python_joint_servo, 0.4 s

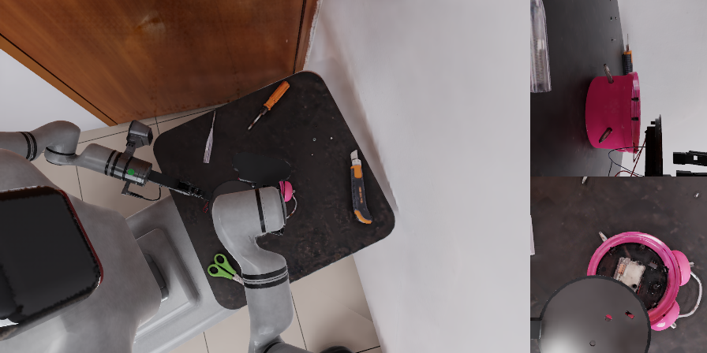R joints 58 113 -121 -85 -131 -102 203, 272 -56 125, 0 -1 -100, 70 -71 0, 66. L joints 28 -115 120 57 39 60 -120, 203 63 94, 64 -73 -23, 15 -17 97, 2. Camera 266 -95 922, 9 16 -98, 86 -51 -1
right.servo_j([1.019, 1.964, -2.108, -1.489, -2.281, -1.773, 3.536])
right.gripper.move(0.066)
left.servo_j([0.487, -2.001, 2.094, 0.995, 0.688, 1.048, -2.092])
left.gripper.move(0.002)

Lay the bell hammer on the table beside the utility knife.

left.servo_j([0.548, -1.982, 2.164, 0.991, 0.636, 1.076, -2.012])
left.gripper.move(0.000)
